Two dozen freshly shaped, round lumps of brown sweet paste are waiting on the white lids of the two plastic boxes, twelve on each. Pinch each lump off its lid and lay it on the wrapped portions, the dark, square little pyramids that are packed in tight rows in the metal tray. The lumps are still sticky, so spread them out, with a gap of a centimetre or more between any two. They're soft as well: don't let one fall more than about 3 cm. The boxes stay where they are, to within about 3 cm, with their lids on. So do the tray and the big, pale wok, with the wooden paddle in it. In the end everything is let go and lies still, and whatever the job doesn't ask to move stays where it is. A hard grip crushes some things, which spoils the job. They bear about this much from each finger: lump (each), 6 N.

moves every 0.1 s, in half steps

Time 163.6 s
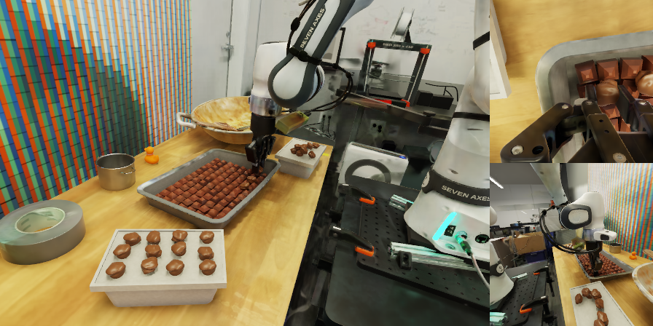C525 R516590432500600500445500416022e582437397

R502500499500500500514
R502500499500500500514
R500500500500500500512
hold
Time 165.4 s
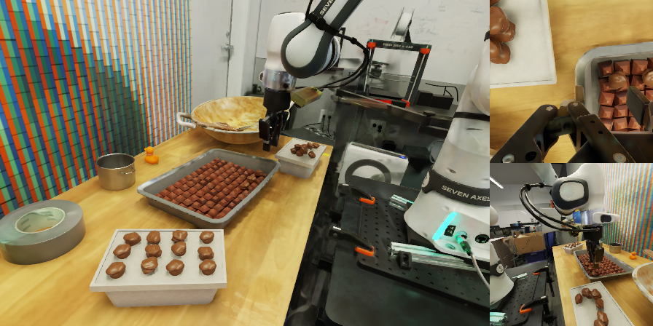C525 R526573438501600501448502415044e597429390

R576480527497494502500
R569486527497494502500
R568488528497494502500
R571486533498494504500
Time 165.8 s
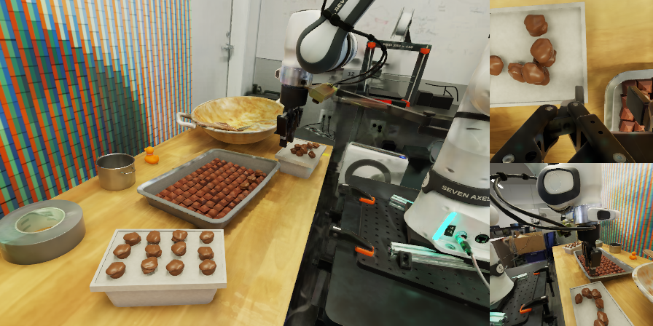C525 R538571443502600501449502414044e604427388

R560486529498494504500
R555492528498494504500
R546498523498494504500
R539502521498494504500
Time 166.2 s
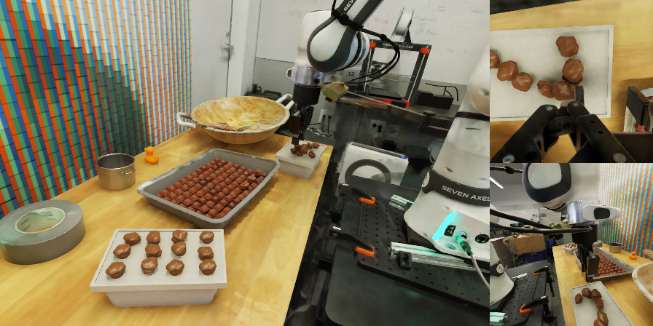C525 R547570447502600500451501413044e607426387

R533504520498496504500
R525504519499496506500
R519504518499496506500
R513502517501496507500
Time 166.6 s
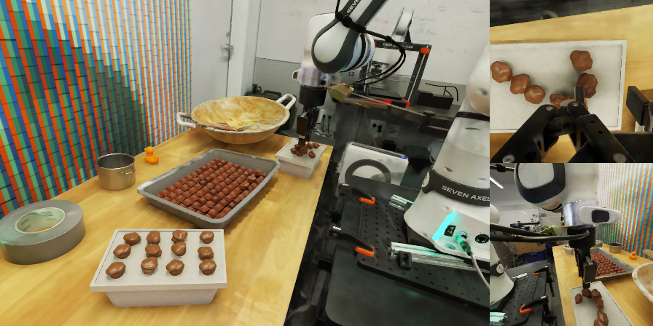C525 R552571448503600499452501413044e608426387

R512502519502496506500
R510502520502498506500
R510502520503498508500
R505500519503498508500
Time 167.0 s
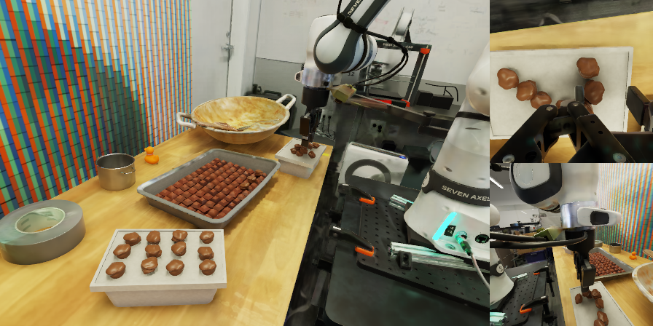C525 R554572449503600499452500413044e609426387

R501500517503496508500
R497498515503496508500
R494498515503496508500
R494498515503498508500
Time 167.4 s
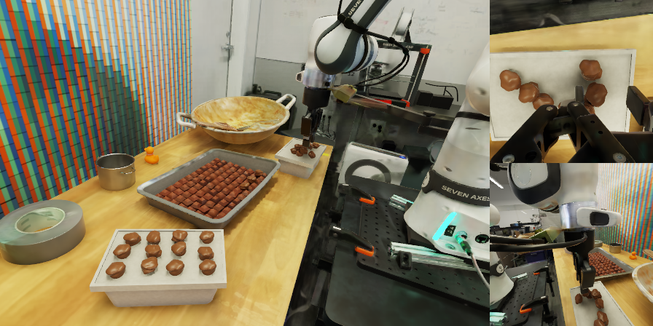C525 R555572450503600499452500412044e609426387

R494498515503498508500
R496498511502500506500
R496500505
R497500502
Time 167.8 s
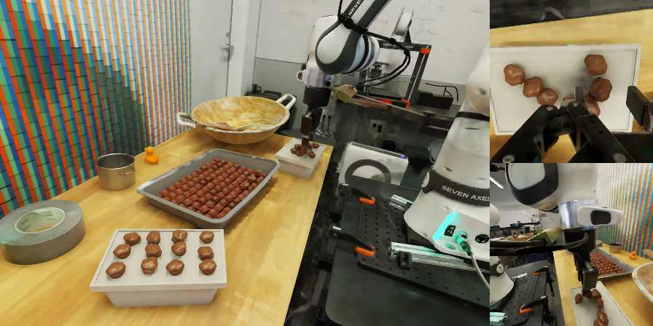C525 R554572451501600500453500412044e609426387

hold
hold
hold
hold
R493516501501500502500
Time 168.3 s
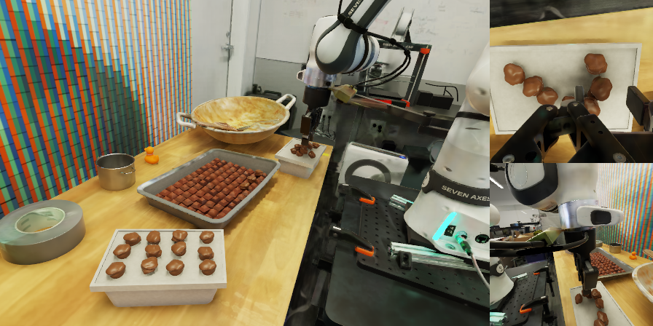C525 R554572451500600500453500412044e609426388

R488534504502500503500
R488546504
R490556500
R496548498498498497500
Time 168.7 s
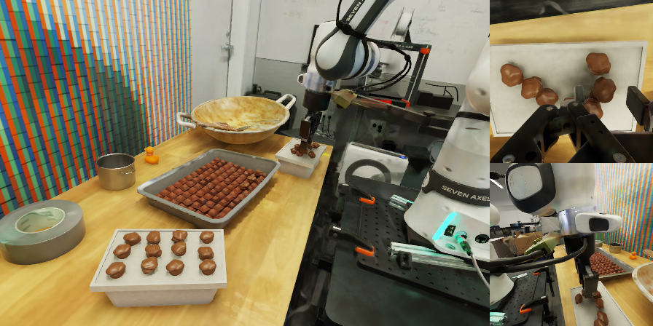C525 R554576452498600502452500412044e607426389

R501536494496498495500
R499524496496498495478
R494514499498498497478
R493510501499498498480
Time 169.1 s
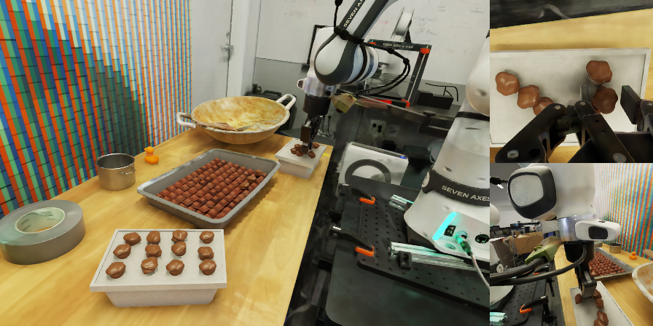C525 R555578451499600501453500412028e605427391

R493510501499500498488
R493510501
R493510501
R493510501
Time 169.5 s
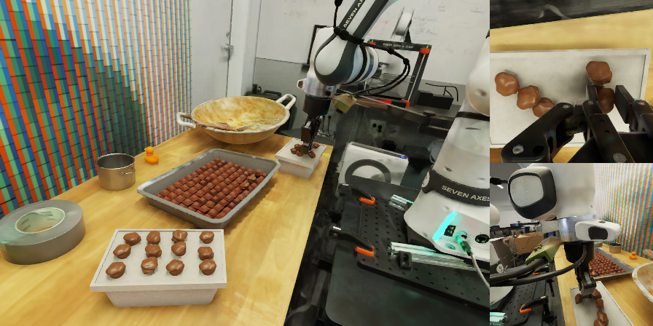C525 R555578451499600500453500412021e605427391

R491508502
R491506502
R494504502
R496502501
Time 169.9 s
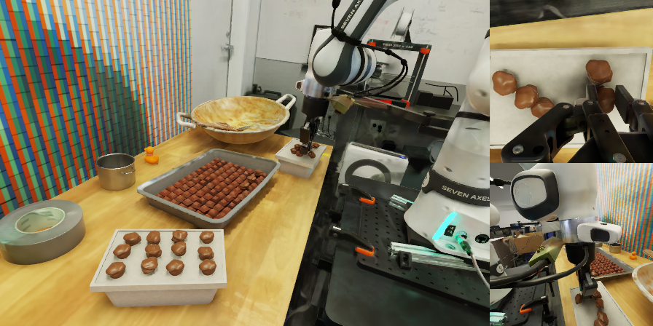C525 R554579451500600500453500412021e604427392

hold
R497486500
R499472498
R500452497
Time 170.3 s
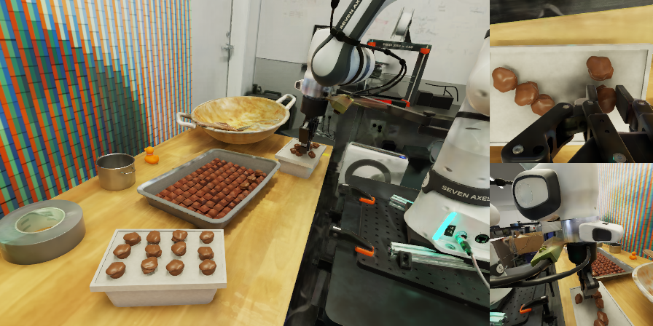C525 R553579452499600500453500412021e604427392

R502434496
R507438492
R510448490
R516464488
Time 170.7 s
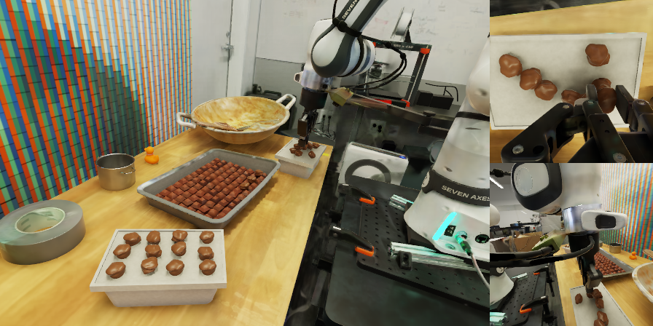C525 R552574453498600501453500412021e606427390

R517476487
R517484489
R515490493
R512494496
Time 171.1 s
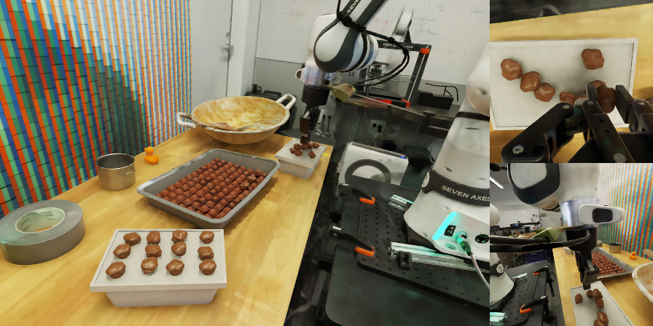C525 R553571451500600500453500412021e609426387

R510498500
R507500502
R504502505
R501502504
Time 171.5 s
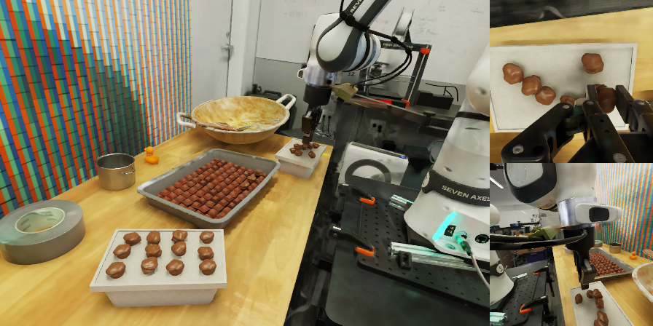C525 R554571451500600500452500412021e610425386

R498502504
R498502504
R498502504
R498502504
R498502504
R498502504
R498502504
R498502504
R497502502
R497502502
R497502502
R497502502
R497502502
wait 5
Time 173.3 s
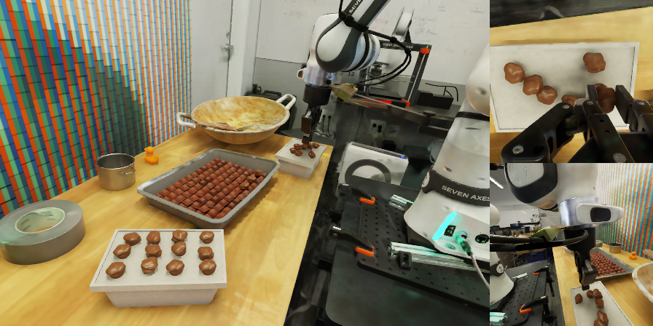C525 R554571451500600500452500412021e610426387

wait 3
R475502484500494500500
R448504469500490500500
R445504465500490500500
R431508457500492500500
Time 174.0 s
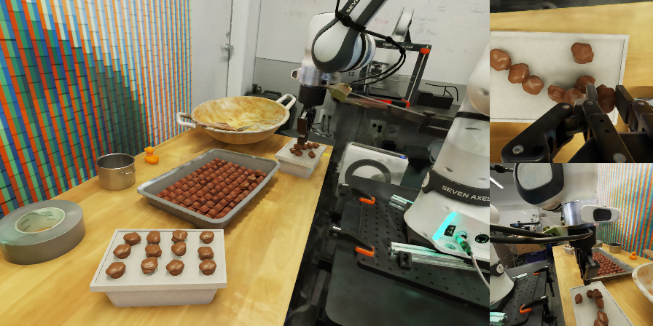C525 R549571448500600500458500409021e608426387

R425510452500494500500
R417510448500496500500
R433508459
R430510458498498501500
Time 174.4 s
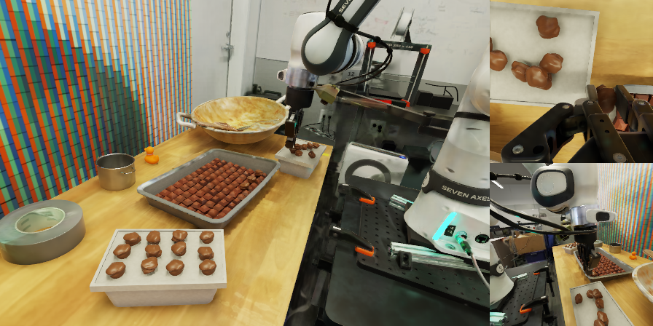C525 R539572441500600500463501407021e604427387

R427510458498498501500
R418510453498498501500
R431510457
R429510454498500501500
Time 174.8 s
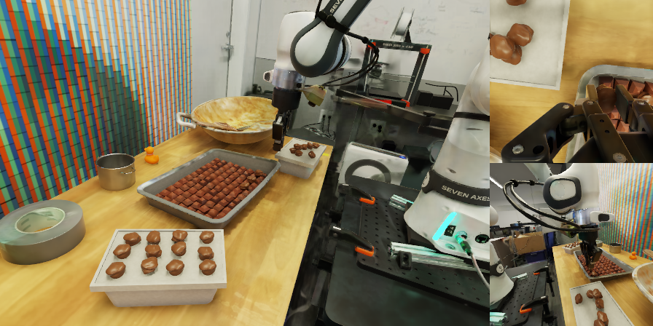C525 R530572436500600501467501406021e600427388

R426512454497500500500
R418510450497498500500
R433510456
R432510454499498498500
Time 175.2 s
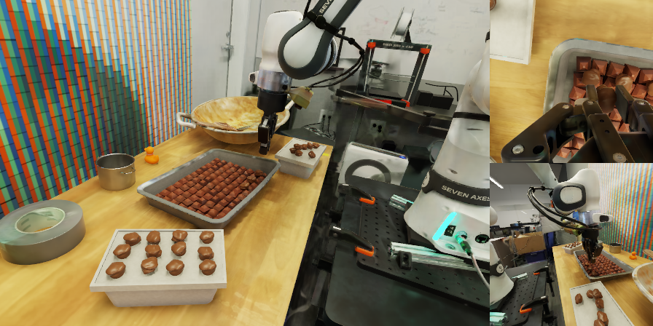C525 R518574430499600500471500404021e595429389

R430510453499498498500
R422510449499496498500
R438510457
R437520455499498496500
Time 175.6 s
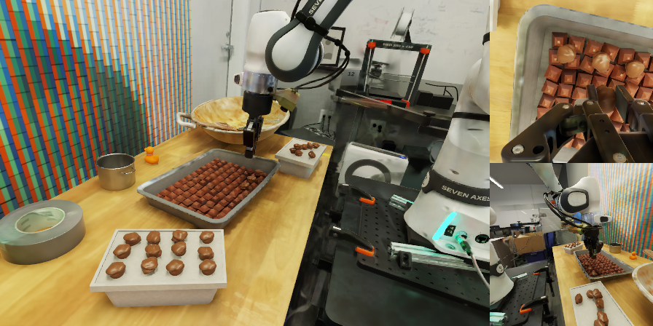C525 R508574423498600500475500403021e589431389

R437528455498498494500
R433534453498498494500
R447530460
R459542473499502496500
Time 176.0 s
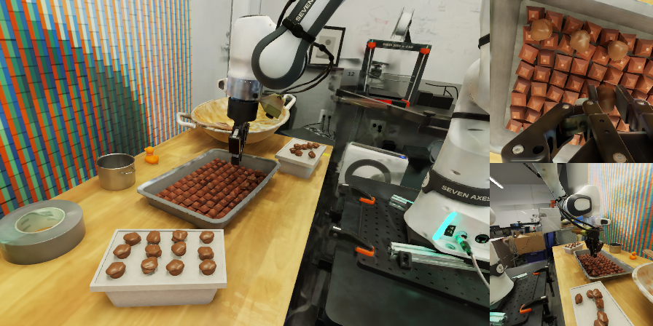C525 R499578418498600500479500402021e583435391

R475548487
R482550493502504499500
R482548496
R485536497501506502500
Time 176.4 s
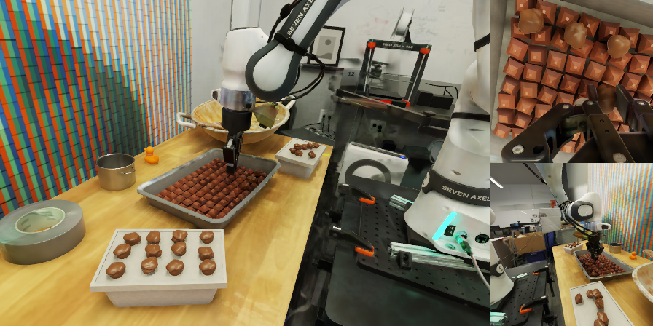C525 R497585417499600500480500402021e577438393

R488530497501506502500
R490524497501506502500
R493522498501506502500
R495522496501506502500
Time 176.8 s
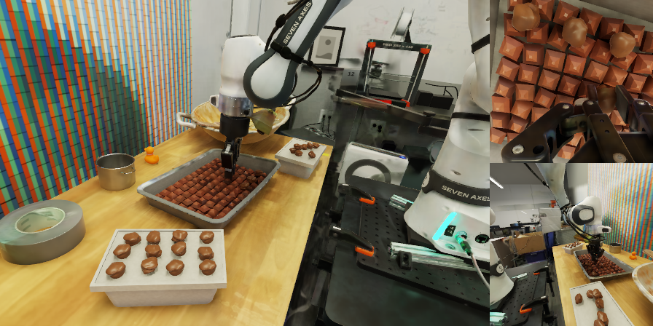C525 R496588417499600500480500402021e575440394

R498518497501506502500
R502512493502506499500
R508508491500506497500
R507502489500506497500
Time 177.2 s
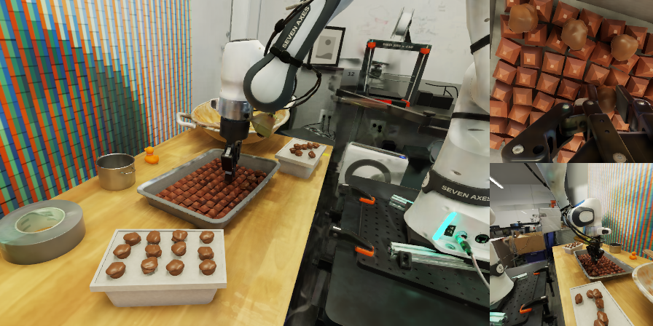C525 R496590417499600500480500402021e574441395

R507502492500506497500
R507500492500506497500
R507500492500506497500
R507500492500506497500
R507500492500506497500
R507500492
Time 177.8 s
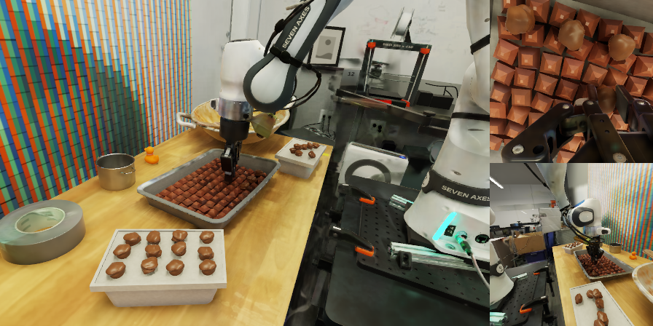C525 R496590416499600500478500402021e573441395

R506500495
R507500499
R506500501
R506500501
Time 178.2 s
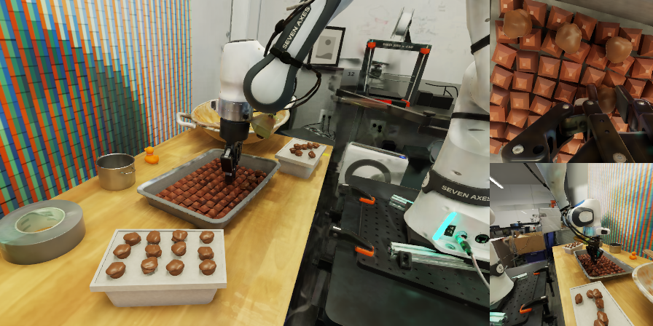C525 R496590416500600500477500403021e573441394

hold
hold
hold
R500498500500500500514
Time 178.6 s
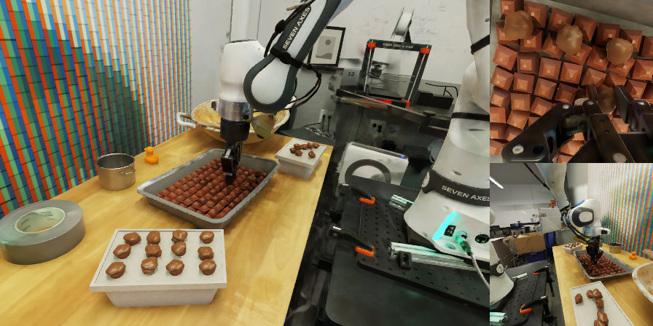C525 R497590416501600500477500403022e573441394

R500498500500500500514
R500498500500500500512
hold
hold
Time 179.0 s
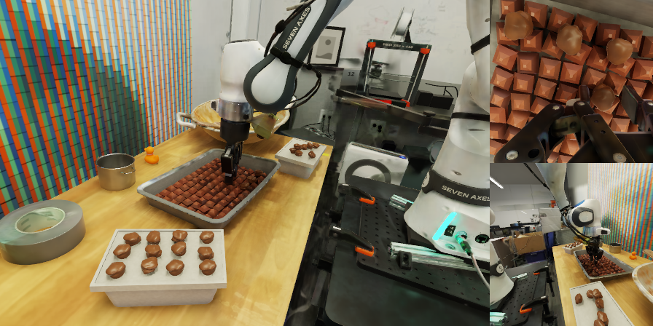C525 R497590416501600500477500403035e574441394

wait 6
R500464500500496500500
R500430500500492500500
R526404520501490502500
R552388541500486503500
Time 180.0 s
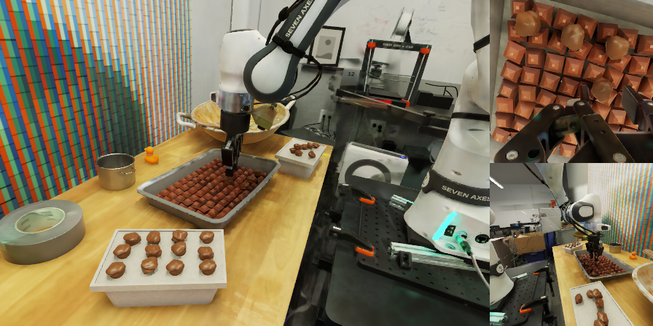C525 R497583417501600501479501402035e578438393

R577414557498486501505
R592446560497488502505
R594474556495490504500
R573492535495492504500
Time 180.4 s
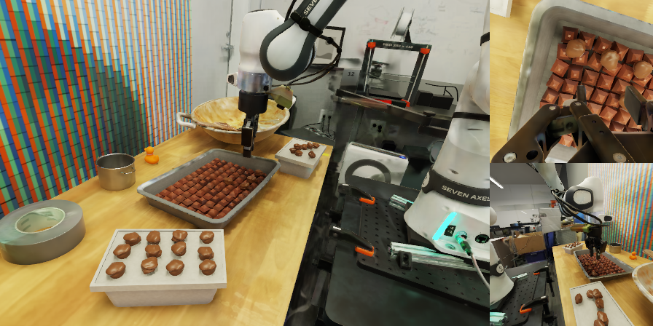C525 R509574427502600502483502401040e589432391

R565498535495492504500
R562496541496490505500
R566494550498490507500
R554492544498492507500
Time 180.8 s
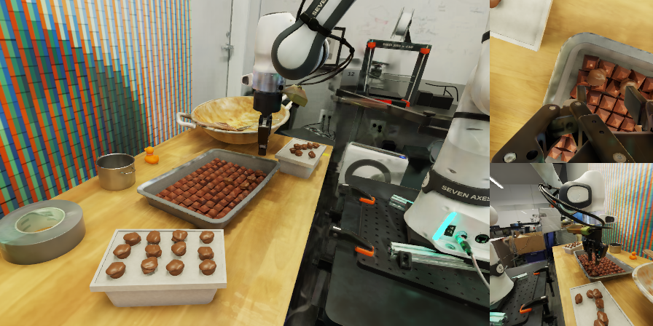C525 R518575432504600501486501401040e592430391

R555490548499492508500
R555490548499490508500
R563492555500490510500
R550492545500492510500
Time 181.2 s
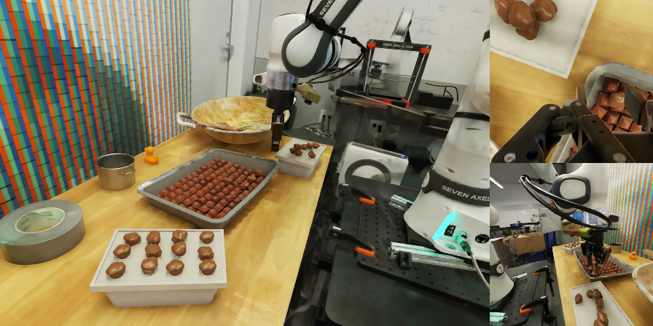C525 R529574441505600500489500401040e597429391

R552492548500492510500
R555492551500492510500
R563492558500490510500
R550492548500492510500
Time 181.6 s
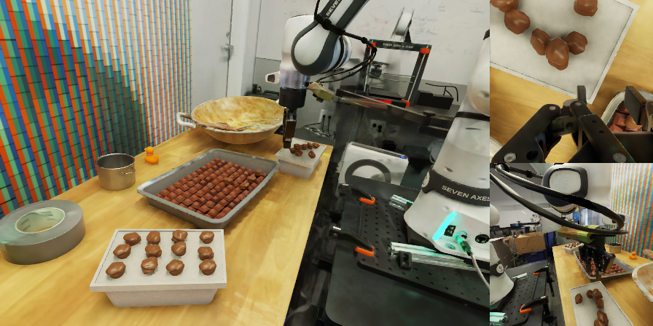C525 R539574448505600499492500400040e600428392

R552492551501492512500
R553492552501492512500
R561492559503490510500
R549492550503492510500
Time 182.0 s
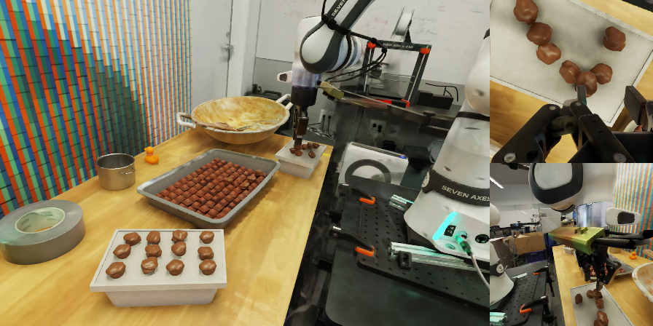C525 R548573455504600499495499400040e603428392

R552492554503492510500
R553494555503490510500
R557496560502490509500
R549496553503492508500
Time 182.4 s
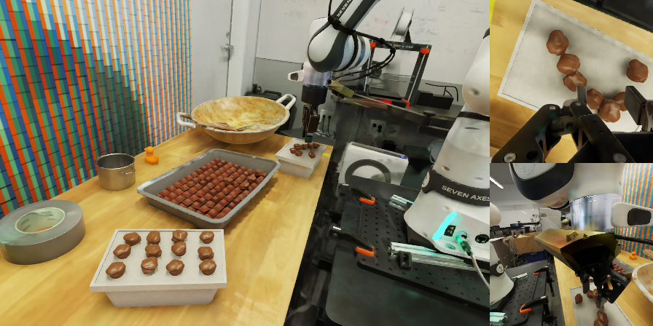C525 R558573462504600498498498400040e605427393

R542502548503494508500
R533508543503494508500
R528510539503492508500
R524514537503494508500
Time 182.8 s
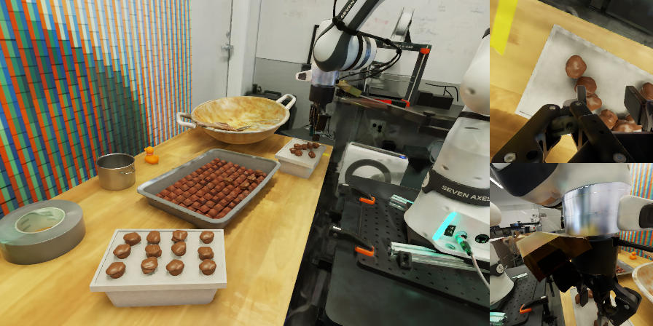C525 R564573466504600498500498400040e607427394

R518516537503494508500
R514518535503494508500
R510518533503496508500
R507518532503496508500
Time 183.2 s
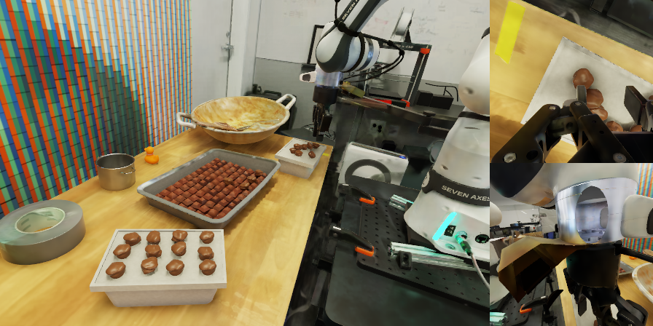C525 R567574468503600498501498400040e607428395

R507516532505496506500
R507516535505496506500
R505514532505496506500
R500512530505496506500
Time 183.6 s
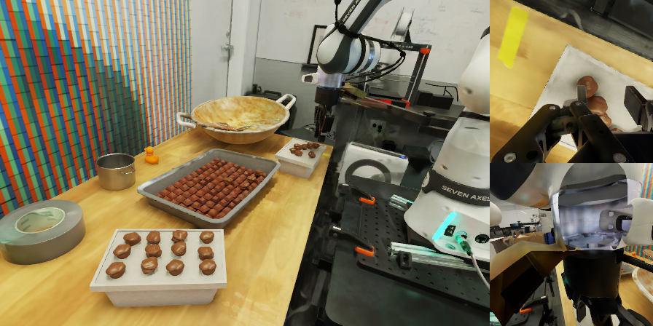C525 R569575470503600498502498400040e607428396

R496510528505498506500
R494510525505498506500
R494510525505498506500
R496510521504498505500
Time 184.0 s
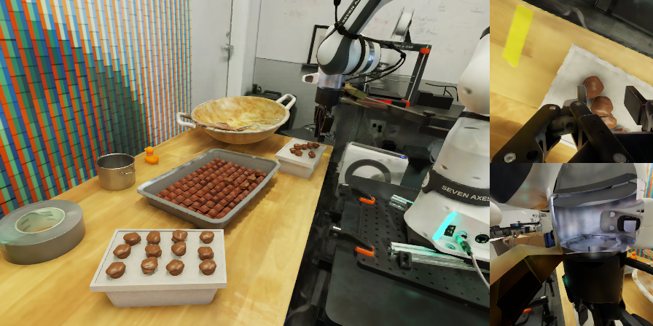C525 R569575471501600499502499400040e606428397

R497508515
R495504509
R495500504
R494498499
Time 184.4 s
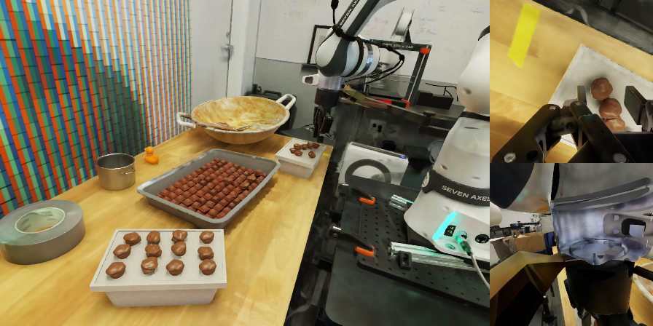C525 R569576473501600500503500400040e605429399

R496496498
R498496497
R499498496
R502498496
R502498496
R503498498
R502498496
R502498496
R502498496
R502498496
R502498496
R502498496
R502498496
R502498496
R500498497
R500498497
R500496497
R497512502501500502500
R491526507502500503500
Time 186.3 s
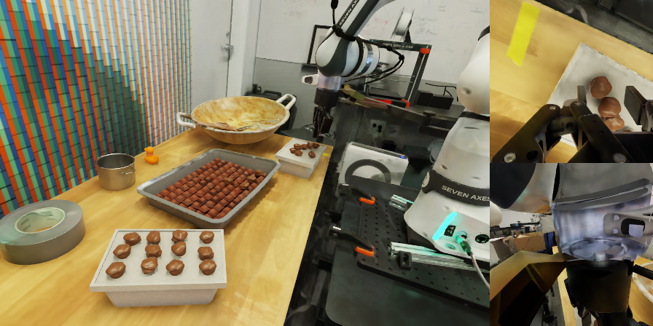C525 R569576473500600500503500400040e605429399

R491538507
R493550511
R502548509
R509538505499496498500
